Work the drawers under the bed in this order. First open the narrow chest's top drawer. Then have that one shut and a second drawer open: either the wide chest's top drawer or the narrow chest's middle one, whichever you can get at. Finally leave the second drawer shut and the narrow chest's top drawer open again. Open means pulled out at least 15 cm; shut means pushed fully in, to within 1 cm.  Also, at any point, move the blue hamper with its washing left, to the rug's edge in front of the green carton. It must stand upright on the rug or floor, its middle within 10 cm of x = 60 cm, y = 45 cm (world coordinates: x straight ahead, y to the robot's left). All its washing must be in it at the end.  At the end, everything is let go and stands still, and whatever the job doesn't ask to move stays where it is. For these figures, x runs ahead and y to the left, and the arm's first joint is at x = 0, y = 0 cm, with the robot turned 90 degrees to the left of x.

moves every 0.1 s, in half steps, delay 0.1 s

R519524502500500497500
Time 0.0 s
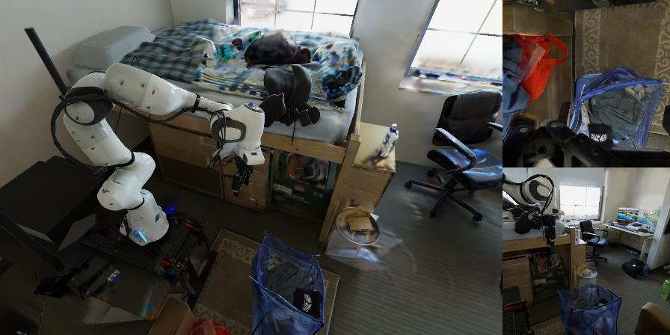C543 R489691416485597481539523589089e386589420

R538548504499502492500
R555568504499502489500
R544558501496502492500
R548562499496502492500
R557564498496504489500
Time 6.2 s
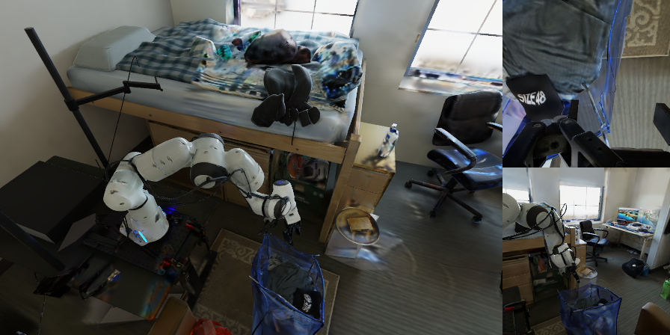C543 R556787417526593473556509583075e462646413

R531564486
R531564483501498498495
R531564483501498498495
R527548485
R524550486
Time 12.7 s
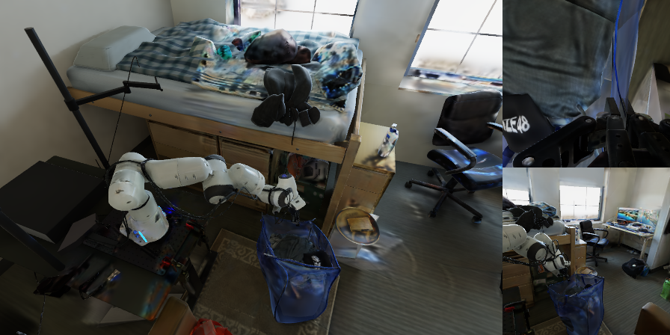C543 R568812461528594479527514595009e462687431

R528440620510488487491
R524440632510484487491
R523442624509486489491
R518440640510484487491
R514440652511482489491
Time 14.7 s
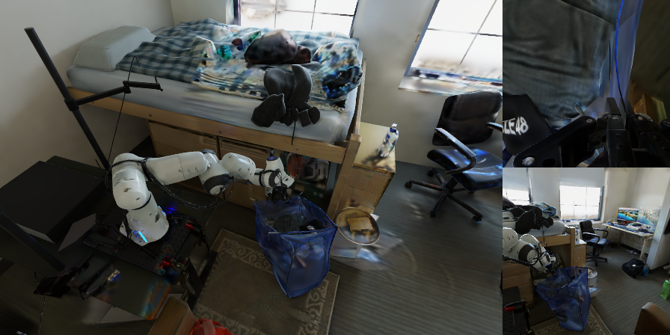C543 R557812501532594487497515599009e454693449

R499450613517488488492
R499454606517490488492
R499454603517490488492
R499456600517490488492
R497458602517490488492
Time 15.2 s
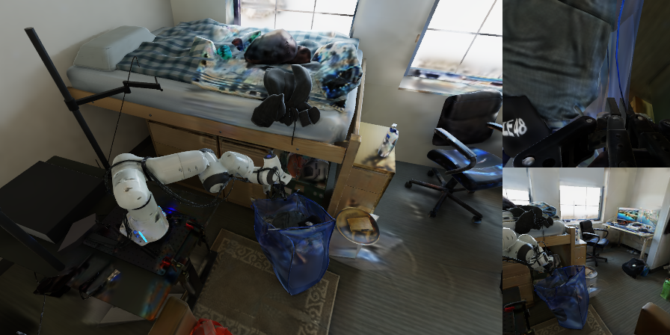C543 R554813505532594487494515599009e453693451

R500458598517490488492
R498460597519490489492
R498464594519490489492
R496466593519490489492e489484527
R498466592519492489492e489484527
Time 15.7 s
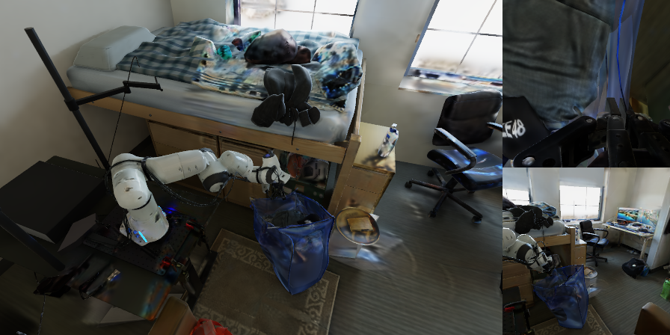C543 R553813507532594488492516598009e453693452

R497466589519492489492
R497464586519494489492
R499464583520494490492
R502464580520494490492
R503464578520496490492
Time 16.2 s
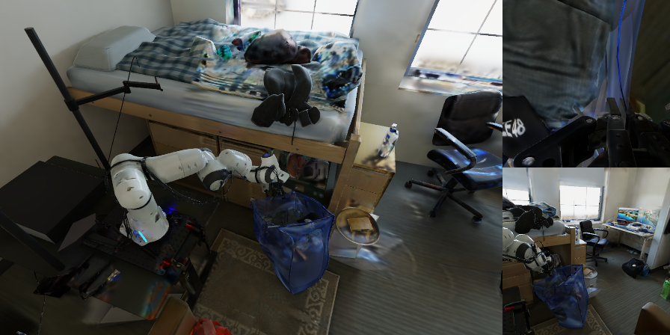C543 R553814509534593488490516598009e452693453

R500464578520496490492
R500464578519496492492
R500464578519496492492
R499472560515496494492
R500480543511498496492
R499490524507498498492
R498498506501500498492
R497500508500500500525
R493502510502500501525
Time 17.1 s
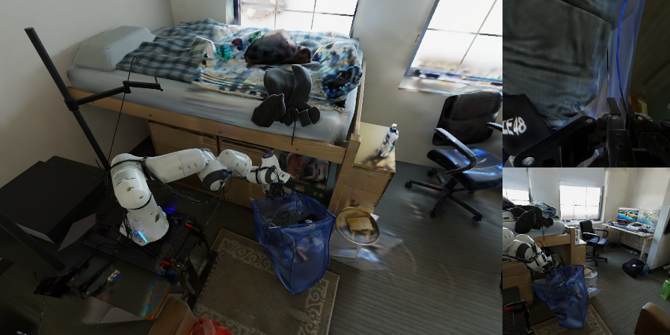C543 R554813507534593487490518598010e452693453

R476474522502500501532
R465446536506498499523
R446412547507498500514
R436376557510500500505
R422354561514502505500
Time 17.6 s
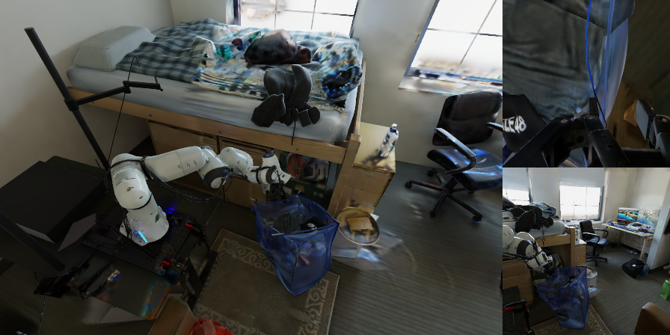C543 R552809505532593485491519598043e454685453

R430376555514500505500
R414378550515502509500
R401388527518506519500
R391390514524510528500
R384386509529512535500
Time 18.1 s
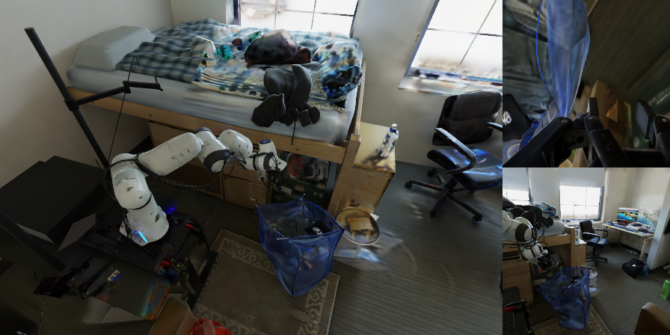C543 R540791516524597493491510599043e455663452

R382380505529510538500
R378378502528508539500
R373380501526506538500e490368421
R401408494516504525500e484396445
R431438485506502512500
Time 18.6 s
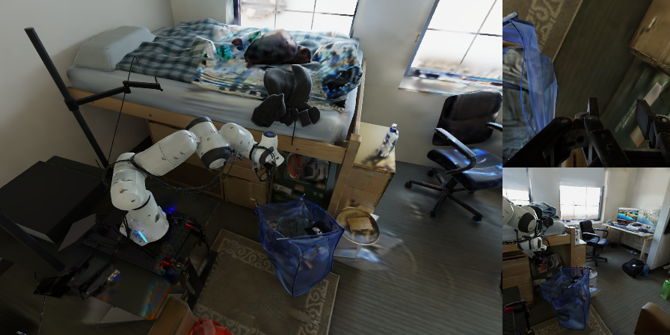C543 R524774522499599512497488599043e457647442

R455464480
R468478483
R478480486
R485478486
R490478487
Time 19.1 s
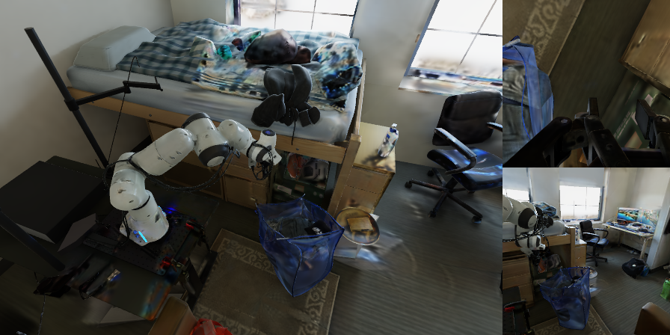C543 R519771521497599512497488599043e456641439

R489484489
R490494493
R492502497
R499506502
R503508502
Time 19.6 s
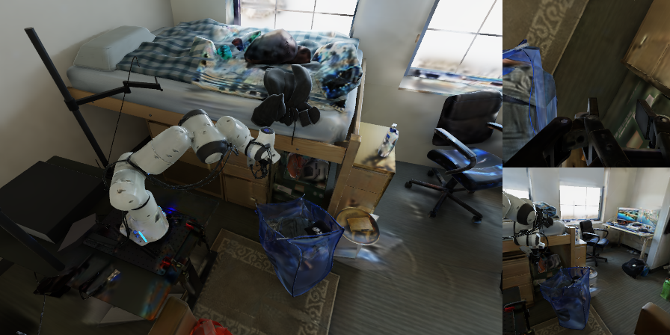C543 R517769519497599511497489599043e455638438

R505506504
R506504505
R505504506
R504504505
R504504505
R504504505
R504504505
R505504504
R505502504
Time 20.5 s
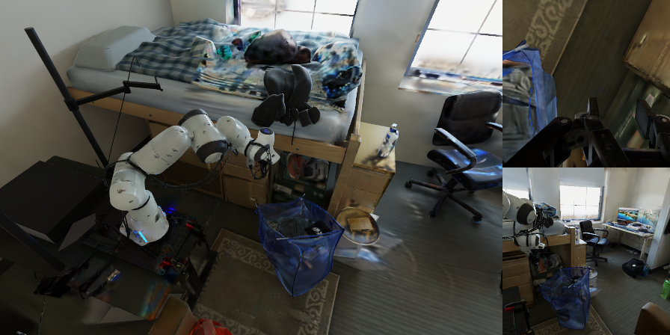C543 R517769519498599512498488599043e455638438

R506502502
R504504501
R502504501
hold
hold
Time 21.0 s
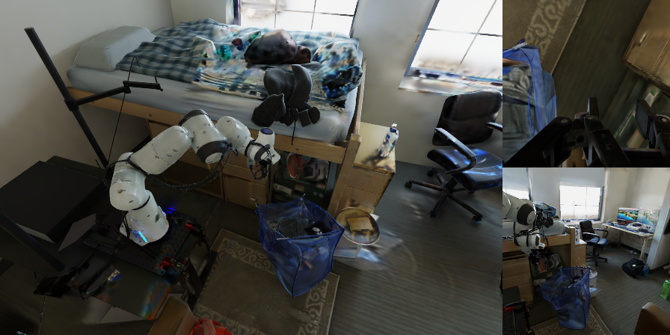C543 R518770519498599512498488599043e455638438

hold
hold
hold
R521508479496498492513
R542520459492496481513
R555524449491494475510
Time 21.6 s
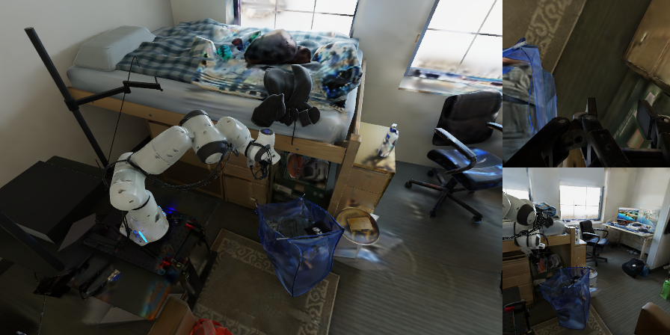C543 R520771517501599511497489599055e455639439

R560528442489494471514
R559530440489494469513
R551528443489494471510
R550532442489494471513
R551532441488494470512
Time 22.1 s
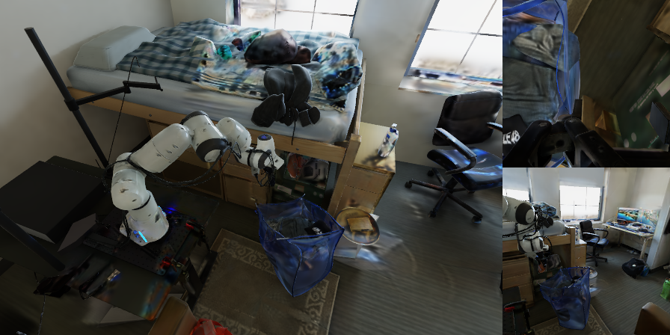C543 R533776507519598503492498600069e455641442

R547530445491494473511
R547542453491494475505
R549552457494496478500
R539546469495496484500
R539562482499498489492
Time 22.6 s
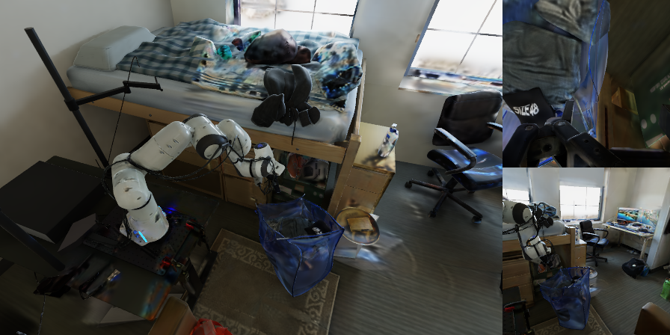C543 R542783497534594498489506599083e454645447

R540574491499498494492
R535562497501498496495
R537570498501498496496
R540576498
R540580498502498497495
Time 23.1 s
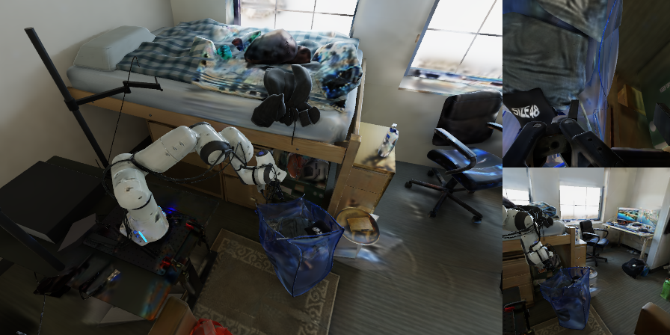C543 R547794496537593497489507599070e456657449

R541582496
R534562496
R532554494
R529548495
R526544495
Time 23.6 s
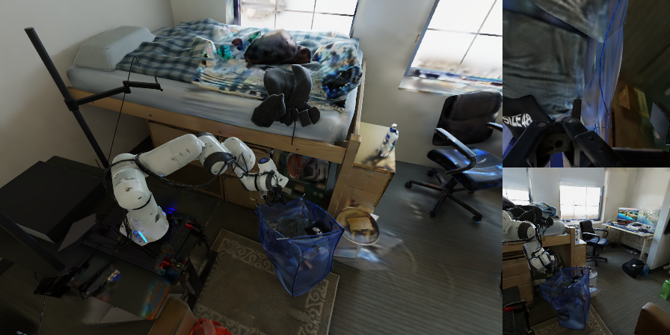C543 R551805496538592497489508599070e458669449

R522536494
R518534493502500504494
R516530492501500506494
R515530491
R513528490
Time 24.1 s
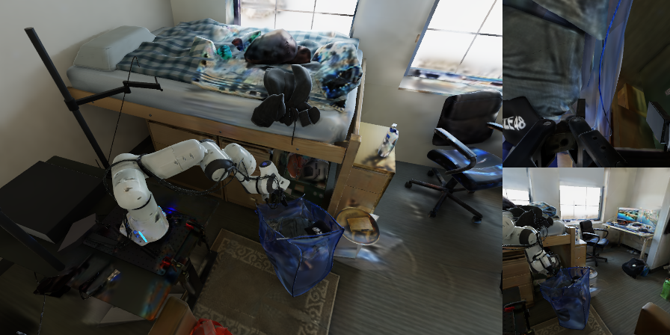C543 R554809497539592499488507599064e458677448

R511528489
R511528489
R510524487
R507520488499502504460
R505514486499502504460
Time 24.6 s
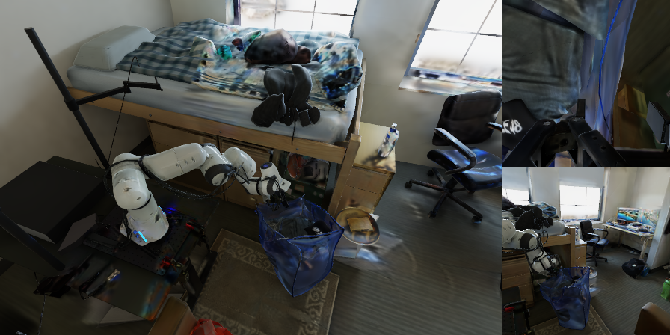C543 R555812497539592499487507599062e458681447

R503510487499502504460
R503508487499502504460
R503508487499502504460
R501508488499502504469
R499506494502502504479
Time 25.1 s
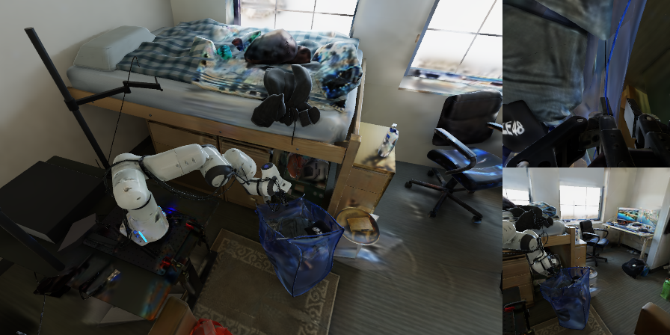C543 R556813495538592497488508599012e458682447

R496504505503500502489
R495504509502500501492
R497504508502500501492
R497504508502500501492
R497504508
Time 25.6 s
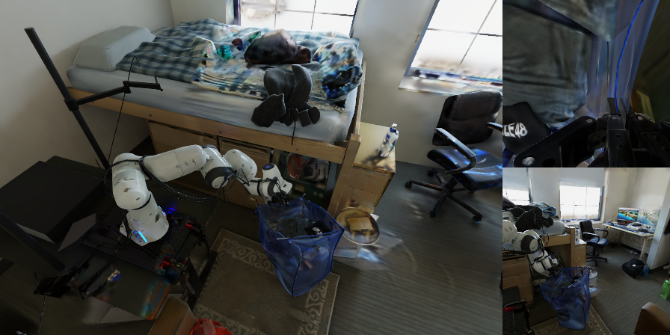C543 R556813494537593498488507599008e458682446

R497504508
R495504506
R495504506
R495504506
R497504508
R495504506
R495504506
R495504506
R495504506
R495504506
R497504508
R504492508
R512480507
R517470511
R523460513
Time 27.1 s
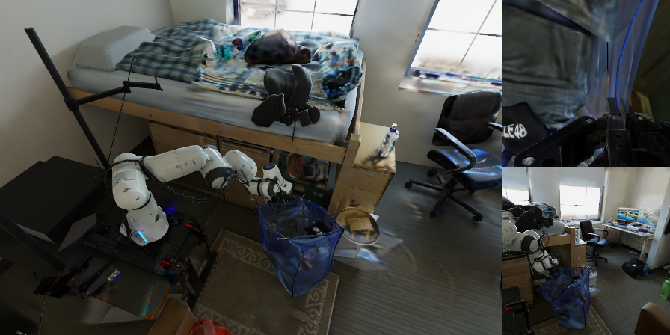C543 R556813494536593498488507599008e458683445

R526450525
R531440539
R533428556502504494492
R535418572502504494492
R530420592503506492492
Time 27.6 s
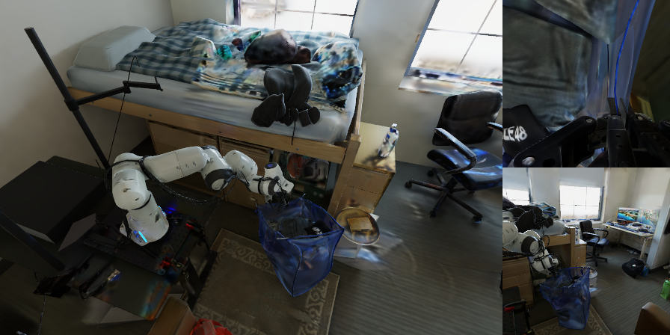C543 R556813495533594496489508599009e458684446

R524420607503506490492
R522420616504506488492
R519422616505506486492
R514426617505504486492
R510428611505502486492
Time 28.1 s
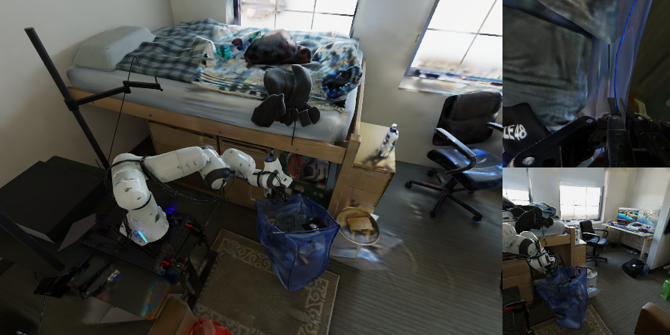C543 R554812505532595494492509599008e455687450

R515430595507502488492
R513430588507500488493
R512430583507498488493
R513430575507498488493
R509434573507496488493
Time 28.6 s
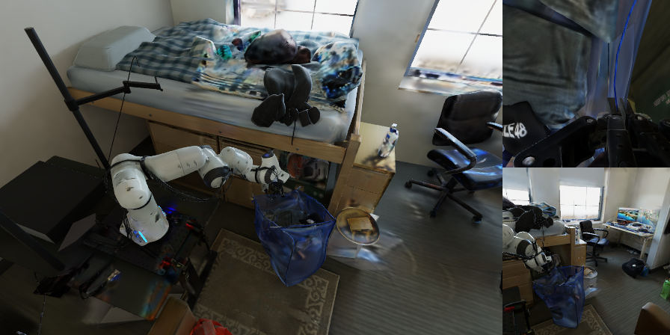C543 R551812512532595494491509599008e453689453

R508436572507496488493
R506438570507496488493
R508438565507496488493
R508442562507496488493
R505448559507496488493
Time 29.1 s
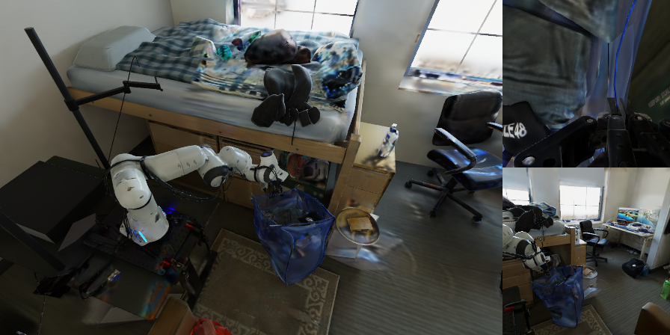C543 R550812514532595495490509599008e453689454

R500452558507496488493
R498454559507496488493
R499454557507496488493
R499454557507496488493
R500454556507498488493
R501454554507498488493
R501454554509498489493
R501454554509498489493
R501454554509498489493
R503454552509498489493
R502466540506498492493
R500478526504500495493
R500488513502500497493
R500500500500500500493
R499500502500500500535
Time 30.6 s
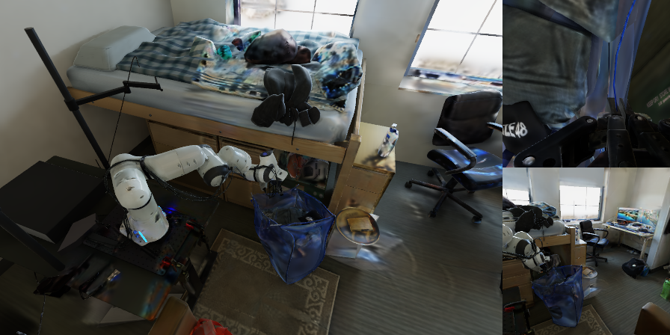C543 R550812515533594495488510599008e452689454

R499500502500500500535
R486460505500500500533
R474418505498498499523
R459382504499500502514
R443356499499502504505
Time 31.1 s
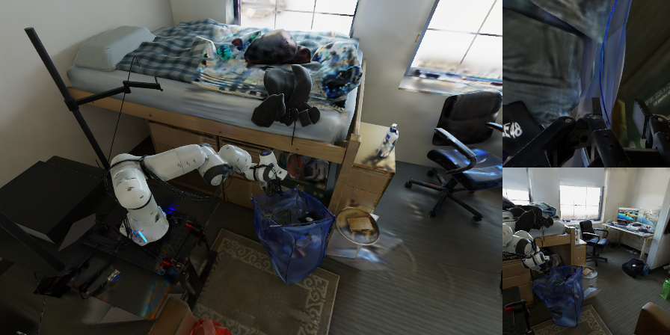C543 R548809517531595496488508599040e453685454

R419348491505506514500
R399354483507508523500
R412394470507506520500
R399404460508508529500
R385408462510510536500
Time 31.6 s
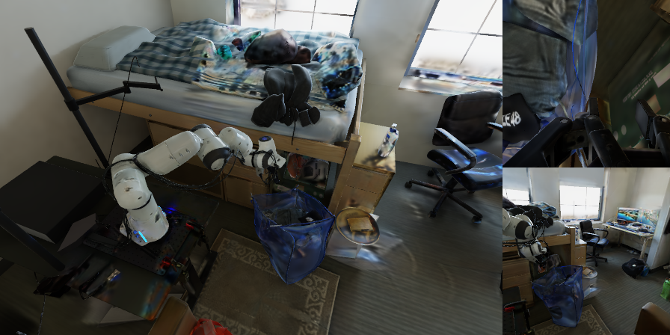C543 R540787523523597503490500599042e455660452

R370398468514510544500
R365386472515508547500
R394410467508504532500
R427442461499502517500
R451474459494500508500
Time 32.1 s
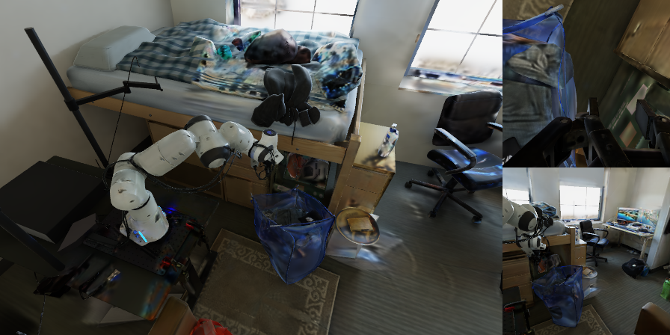C543 R523771524499599516498484599042e457645440

R461492465492500504500
R469494468492498501500
R476492469492498501500
R482490471493500500500
R487492475493500500500
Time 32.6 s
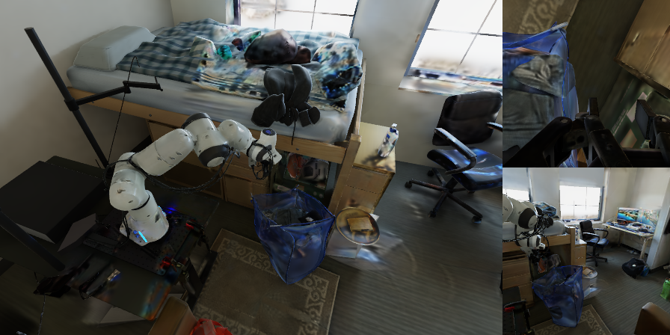C543 R519770522497599514497486599042e457641438

R489496481
R493500490
R497504498
R500504503
R501504506
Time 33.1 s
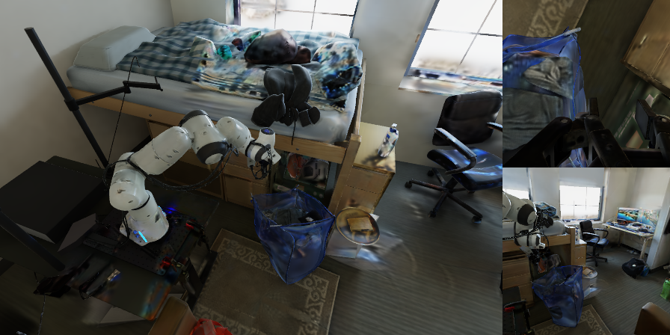C543 R518769519497599512497488599042e455638438

R502504507
R502504507
R502504507
R504504505
R505502504
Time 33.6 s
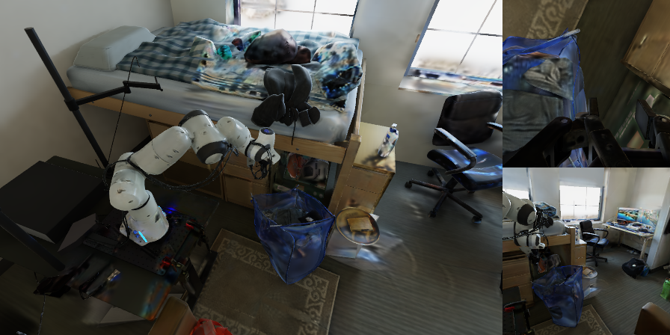C543 R517769519497599512498488599042e455638438

R505502504
R506502502
R505502504
R505502504
R502504504
R500504503
R500504503
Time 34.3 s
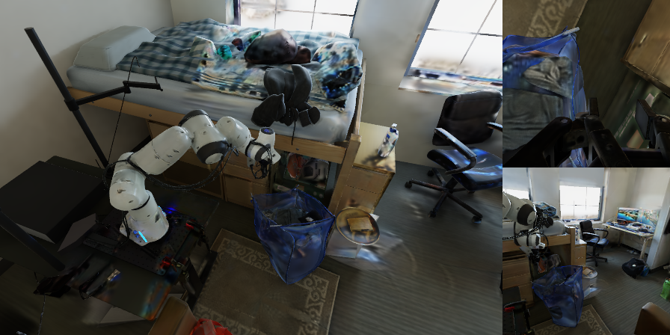C543 R518769519497599512498488599042e455638438

hold
hold
hold
hold
hold
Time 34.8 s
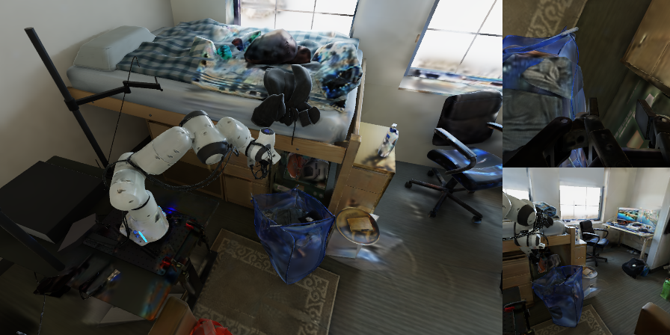C543 R518770520497599512498488599042e456639439

R497500500e500500500
R495502504502498501500e500500500
R488504509504498505500e500502503
R482506514507496508500e500504503
R476508522510494510500e501506506
R472508526513492513500e501508508
R467510533515490514500e500510510
R463510538518490516500e500512513
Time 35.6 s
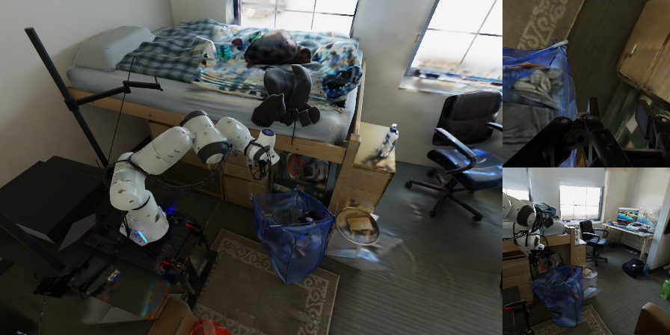C543 R513771524490598517498483598042e455640440

R461512543519490517500e501514516
R459512547522490517500e499516517
R458512551525490517500e501518518
R458510554528490516500e500520520
R459510557531490516500e500520520
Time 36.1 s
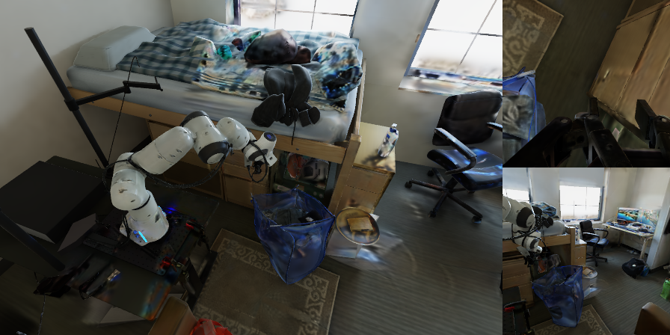C543 R503772533476592530496468595042e455642443

R459508559533490516500e499522522
R461508561535492514500e499524522
R462506562536494512500e499524522
R466504564538496509500e497524523
R468504564540498508500e497524523
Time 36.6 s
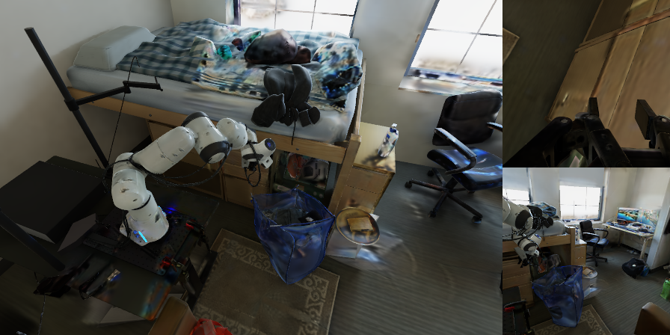C543 R493773547465580549498447585042e455646447

R474504563539500505500e497526523
R478504561539504502500e496526522
R484504561538506499500e496526522
R487504556538508497500e496526522
R493506552535510494500e496526522
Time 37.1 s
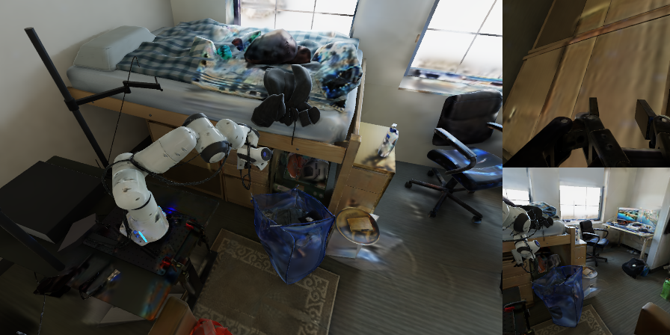C543 R486771561464563569503427568042e453650452

R498508549533514493500e494526521
R500510546530516490500e494526521
R504512541529518489500e494526521
R506516535525518487500e494526518
R510518530521520486500e494526518
